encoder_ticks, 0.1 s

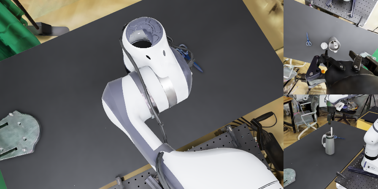R joints 3 -25 1 -138 1 113 -16, 414 28 360, 0 0 -100, -32 95 0, 84. Camera 211 126 1161, 21 -10 -97, -42 -91 0
2078,1766,2055,482,2058,3331,1862,84

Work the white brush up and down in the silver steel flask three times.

done
